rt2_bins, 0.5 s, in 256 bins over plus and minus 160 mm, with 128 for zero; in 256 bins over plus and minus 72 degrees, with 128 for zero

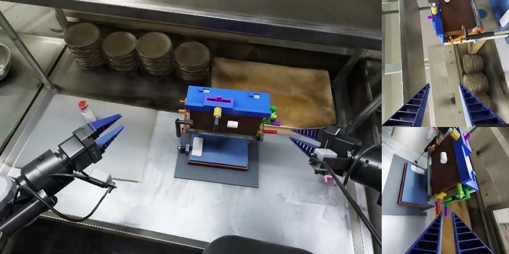R 474 -147 246, 48 76 -43, 69 -2 73, 19. L 402 295 284, 81 -58 -8, -1 12 -99, 53. Camera 95 54 851, 50 10 -86, 19 -98 0

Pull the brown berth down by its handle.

0 105 145 136 128 120 131 209 128 128 128 128 128 128 122
